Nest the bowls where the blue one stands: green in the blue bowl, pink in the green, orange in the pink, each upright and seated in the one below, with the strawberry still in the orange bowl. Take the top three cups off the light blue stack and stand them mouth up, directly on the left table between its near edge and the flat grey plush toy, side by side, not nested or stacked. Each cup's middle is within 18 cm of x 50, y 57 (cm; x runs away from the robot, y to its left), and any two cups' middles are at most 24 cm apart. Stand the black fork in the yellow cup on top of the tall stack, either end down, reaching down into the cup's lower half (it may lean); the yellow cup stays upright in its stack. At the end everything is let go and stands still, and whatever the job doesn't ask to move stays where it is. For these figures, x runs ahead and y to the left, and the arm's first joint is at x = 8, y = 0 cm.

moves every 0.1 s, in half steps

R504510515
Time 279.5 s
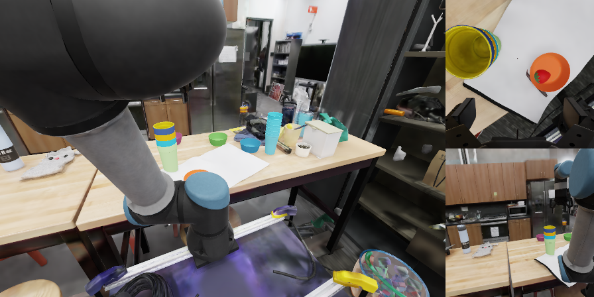C529 R456546420501600499596498472085

R506518531499500498500
R513538559499500496493
R518554582498500494493
R527576616497500490487
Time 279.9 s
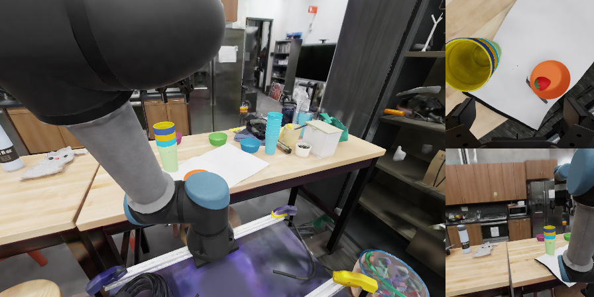C529 R457549426503600499596497472083

R532594642496500488487
R537608661496500488483
R538618673496500488487
R540620679496500488483
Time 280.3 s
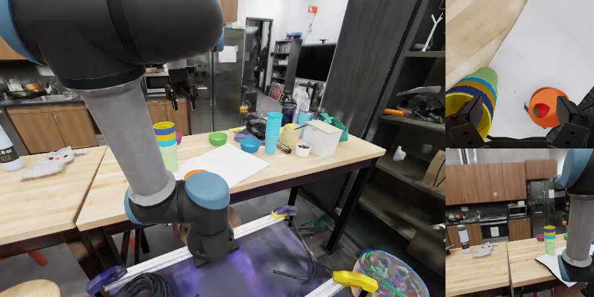C529 R461561444507600498596492472071

R541620683495500486487
R542622685495500486483
R541622686495500486487
R542622685496500485483
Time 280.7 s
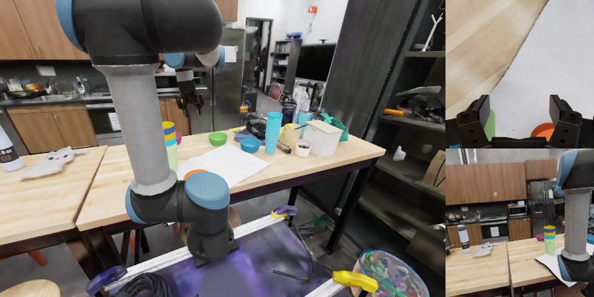C529 R466575467513599496595487472057

R541622683497500487487
R542622680497500487483
R542622675496500488487
R542626665496500488485
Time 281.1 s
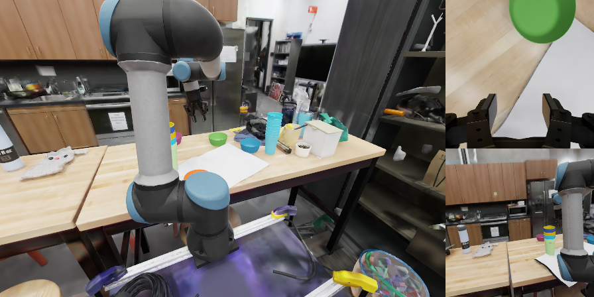C529 R470589488518598495594481473044

R542630655496500488489
R539622635497500490489
R537614616495500491492
R530596588497500492493
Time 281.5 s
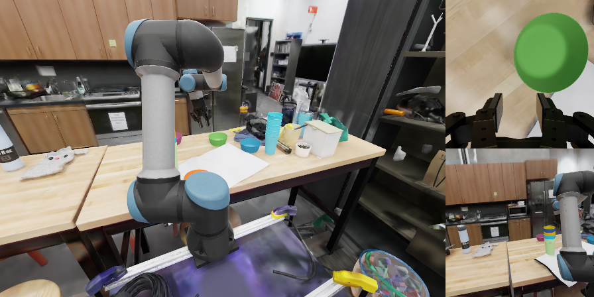C529 R475603505522597494593477473034

R526580566
R518558542
R511538524
R507522512
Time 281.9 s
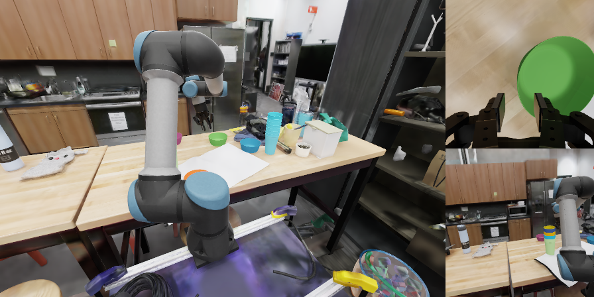C529 R477610512524597493593475473030

R504514505
R504508502
R503506500
hold
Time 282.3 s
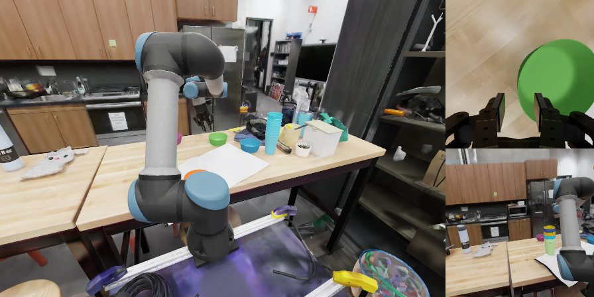C529 R478612512524597493593475473030

hold
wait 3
R502508499
R504518499
R507532499
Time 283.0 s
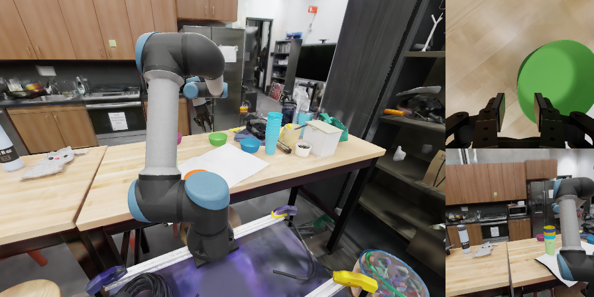C529 R478612512524597493593475473030

R510544500
R512552499
R513556497
R510550497
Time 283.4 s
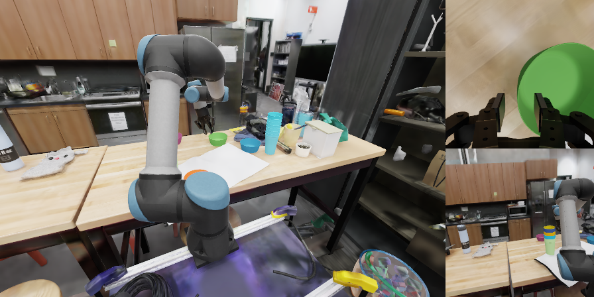C529 R479617513524597493593475473030

R509540495
R506528495500500500470
R505518496500500500470
R502510496500500500470
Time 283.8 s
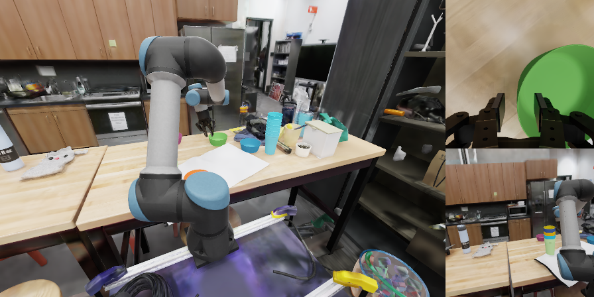C529 R480621513524597493593475473026

R500506497
R500504497498500501477
R500504497498500501491
R499488496
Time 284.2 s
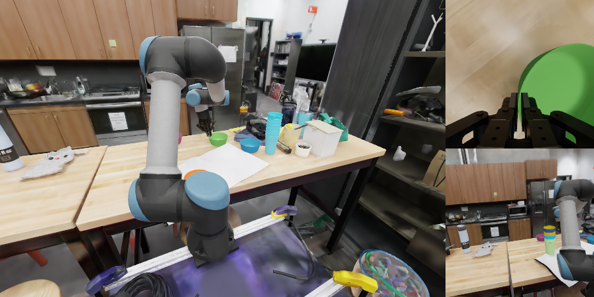C529 R480621513524597493593475473004

R499470496
R498454497
R499440498
R500430503
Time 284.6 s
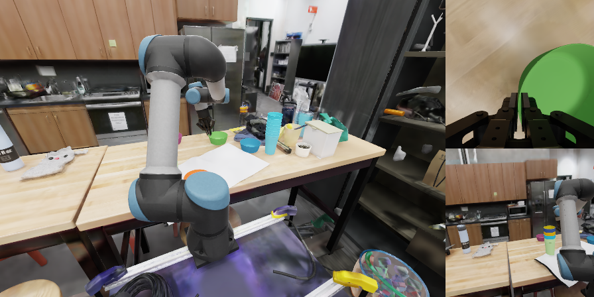C529 R480618512524597492593475473004

R498424504
R498436504
R498452504
R498466504
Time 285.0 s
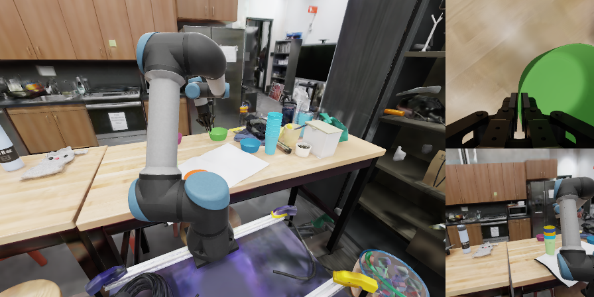C529 R480612512524597492593475473004

R498476504
R498482504
R498484504
R498486504
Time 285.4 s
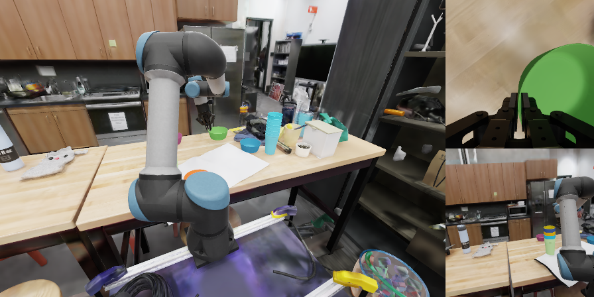C529 R480610512524597492593475473004

R500490503
R500494503
hold
hold
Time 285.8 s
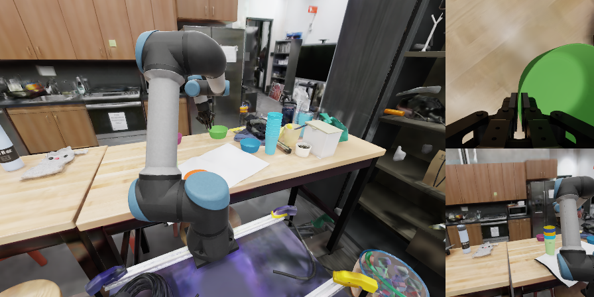C529 R480609512524597493593475473004

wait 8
R514496492
R529488485
R559474472
R583460461
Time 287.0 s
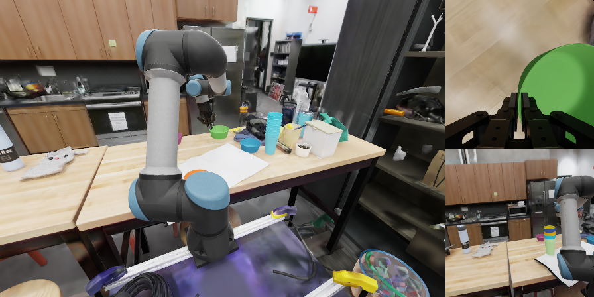C529 R483608511524597492593475473004

R621448444
R648440430
R669448421
R680458416
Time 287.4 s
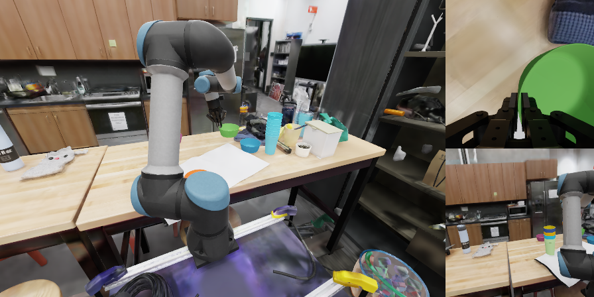C529 R499602504523597492593475473004

R673484419
R661508423
R635536436
R611558447
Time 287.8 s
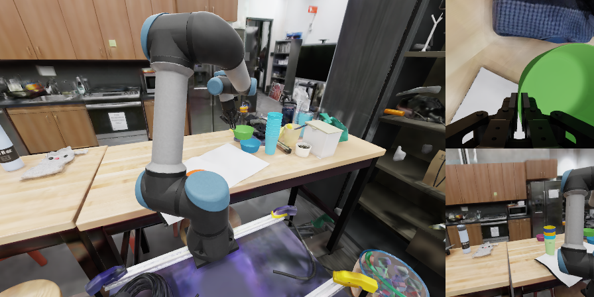C529 R519603495523597492593476473004

R579570461
R553576474
R532570483
R519564488
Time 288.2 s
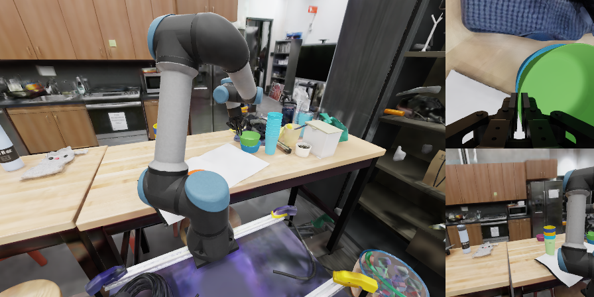C529 R526611491524597493593475473004

R509548493
R506536495
R505524496
R503516498
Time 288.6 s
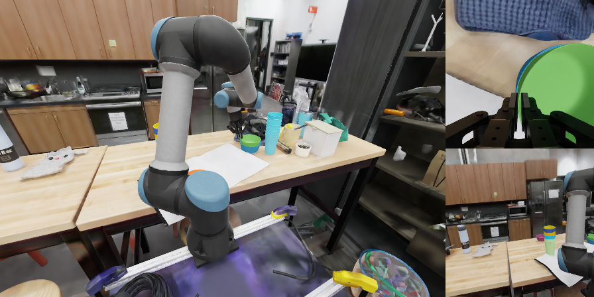C529 R527615491524597493593475473004

R502510496
R500506497
R500504497
hold
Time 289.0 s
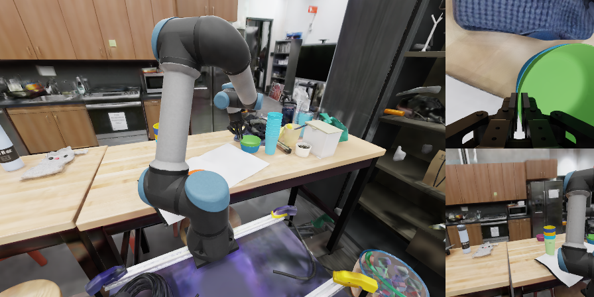C529 R527616491524597493593475473004

hold
hold
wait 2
R500500500500500500524
R500500500500500500524
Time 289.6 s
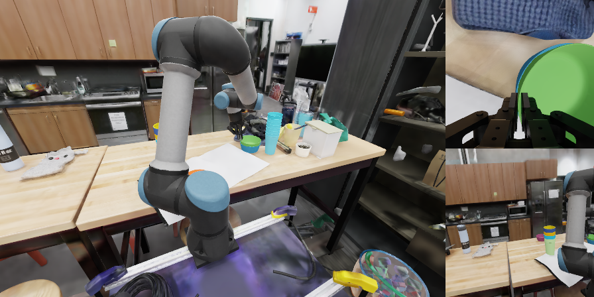C529 R527617491524597493593475473004

R500500500500500500524
R500500500500500500524
R491486502500500500519
R485470504500500500505
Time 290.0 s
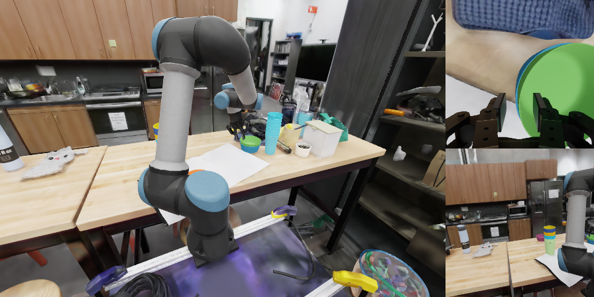C529 R527616491524597492593475473028

R459452509
R437434516
R399424523
R368418529
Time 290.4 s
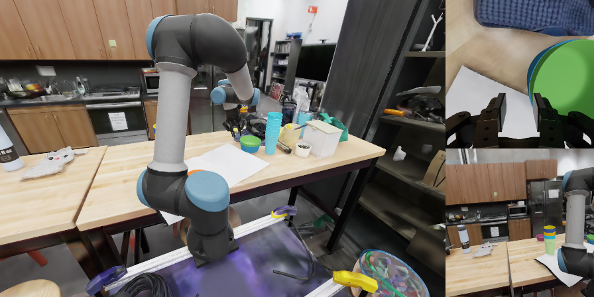C529 R520611492523597492593475473028

R333430536
R310444539
R292460542
R282474543
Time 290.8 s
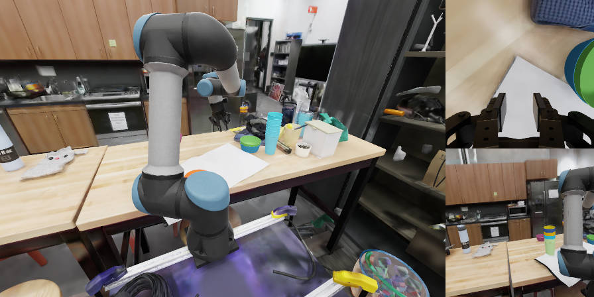C529 R499604496524597492593475473028

R275486543
R272494543
R270498542
R270500542
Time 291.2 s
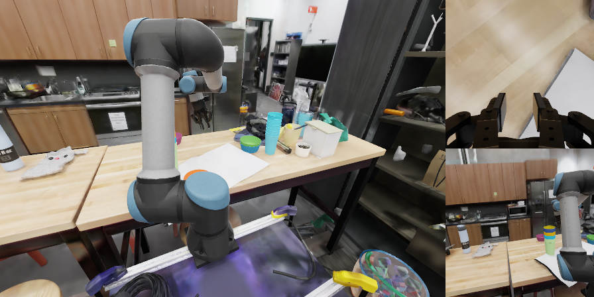C529 R473603501524597492593475473028

R271502541
R271502541
R273504540
R274506539
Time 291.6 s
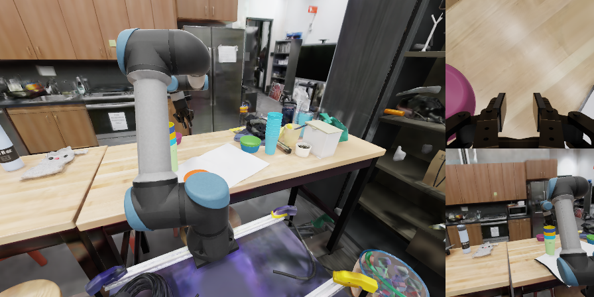C529 R446604506524597492593475473028

R281516538
R290526537
R314532531
R337536528
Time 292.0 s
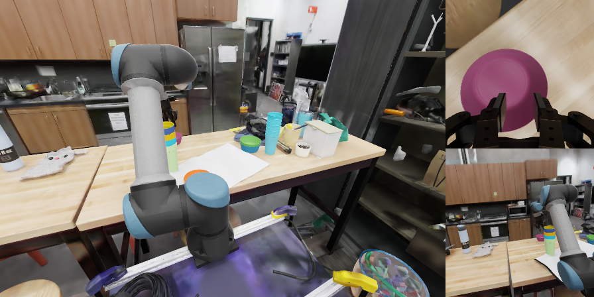C529 R421606511524597492593475473028

R372536521
R401536516
R433526509
R458518505
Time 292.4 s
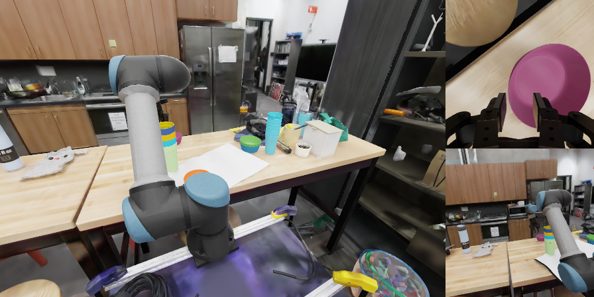C529 R409610513524597493593475473028

R475510504
R486504501
R491502502
R493500501
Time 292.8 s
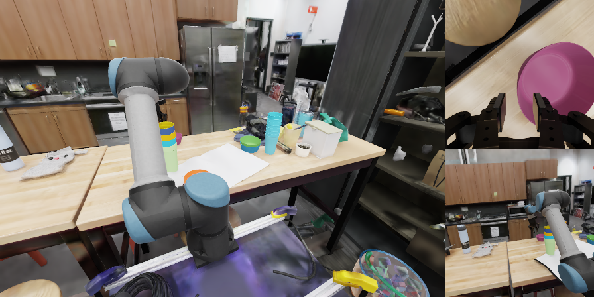C529 R407611513524597493593475473028

hold
hold
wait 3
R506510498
R509520498
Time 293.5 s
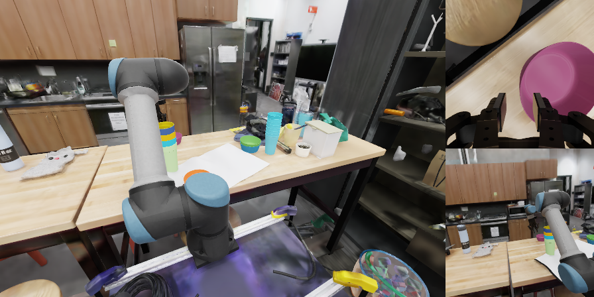C529 R406612513524597493593475473028

R512534496
R515544496
R516550495
R518556496
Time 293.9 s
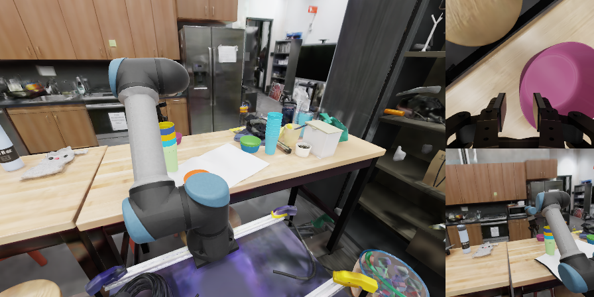C529 R407616513524597493593475473028

R515550496
R513542497
R510528497499500498472
R509518498499500498472
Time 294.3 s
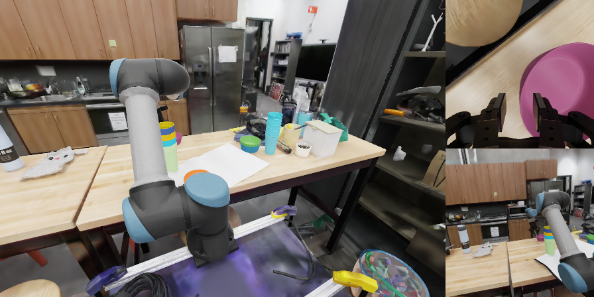C529 R408621512524597493593475473028

R507510499499500498472
R507506499
R507504499500500500479
R504502499500500500493
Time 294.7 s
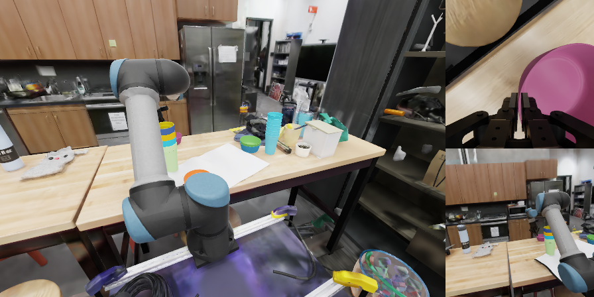C529 R409621513524597493593475473004

R504486499
R504470499
R504454499
R503440500
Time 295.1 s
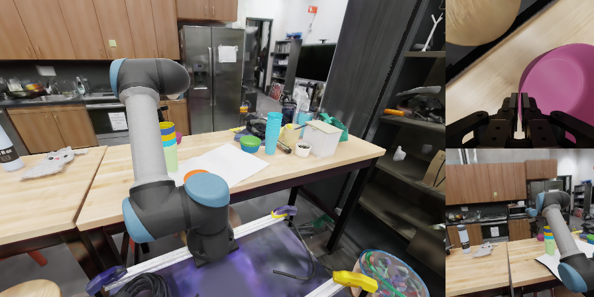C529 R409620512524597492593475473004

R501428502
R500422503
R500436503
R500450503
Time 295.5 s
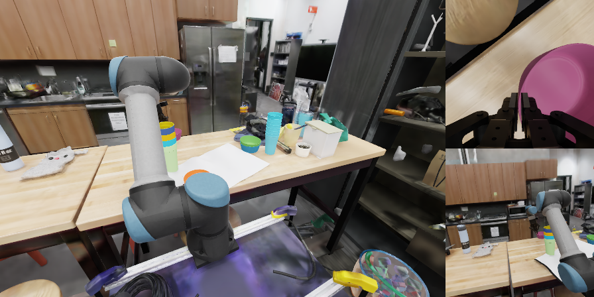C529 R409613512524597492593474473004

R500464503
R500474503
R500480503
R500484503
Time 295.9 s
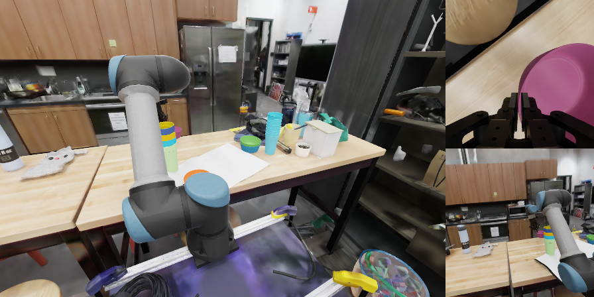C529 R409611512524597492593475473004

R500488503
R498494501
hold
hold
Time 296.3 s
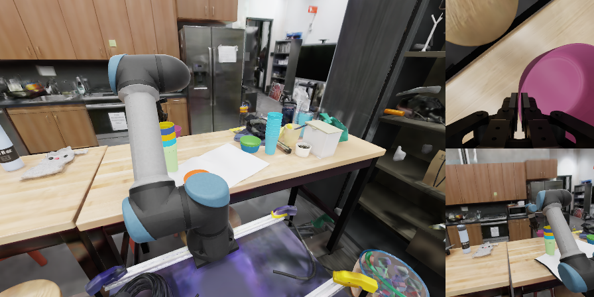C529 R409609512524597493593475473004

hold
R500504500
R500504500
R500504500
R500504500
R500504500
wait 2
R518500496
R537498492
R572492485
R602484481
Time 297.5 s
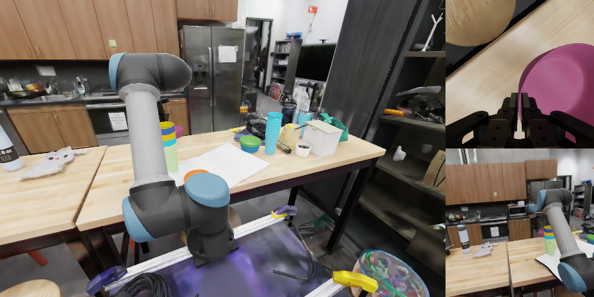C529 R413609512524597493593475473004

R643474472
R677468466
R700464461
R716460459
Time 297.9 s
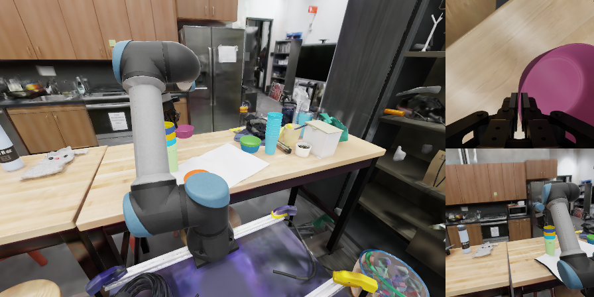C529 R432606509524597492593475473004

R722460456
R724460455
R725460454
R725460454
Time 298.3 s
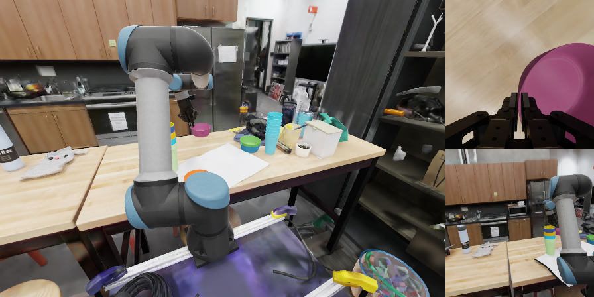C529 R459602504524597492593475473004

R728460454
R728460454
R725462454
R724462455
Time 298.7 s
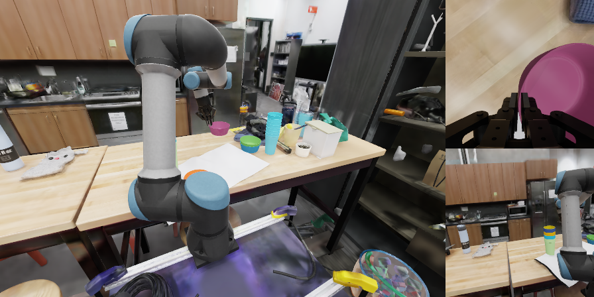C529 R486598499524597492593475473004

R716472456
R709480456
R686502459
R666520462
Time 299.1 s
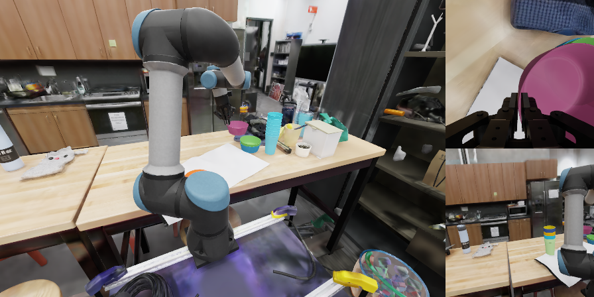C529 R511596495524597493593475473004

R633544470
R604564475
R572576482
R546586487
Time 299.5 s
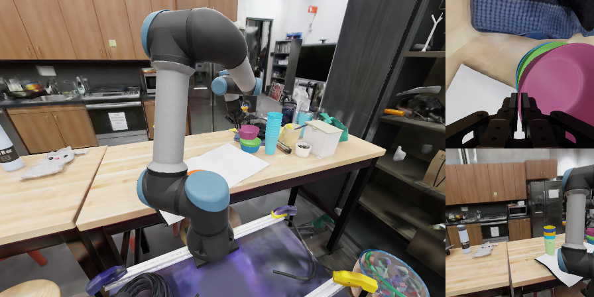C529 R524602492524597493593475473004

R527580489
R515570493
R508554494
R504538495
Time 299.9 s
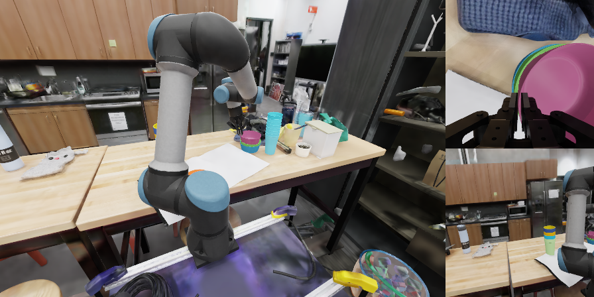C529 R527610491524597493593475473004

R502526496
R502516496
R502510496
R499508496
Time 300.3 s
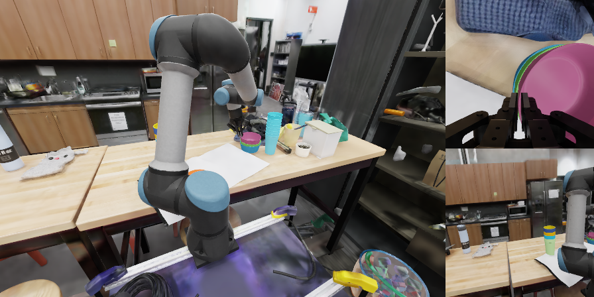C529 R527612491524597493593475473004

R499506496
R499504496
R500504497
hold
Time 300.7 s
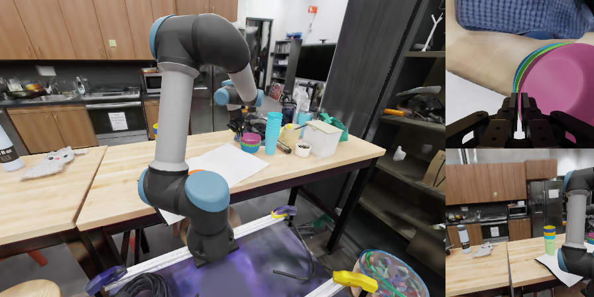C529 R527613491524597493593475473004

hold
hold
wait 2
R500498500502500499524
R500500500502500499524
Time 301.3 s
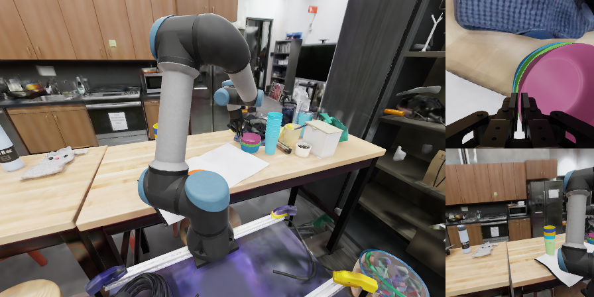C529 R527613491524597493593475473004

R500500500500500500524
R500500500500500500524
R492482496500502500519
R484468492500504500506
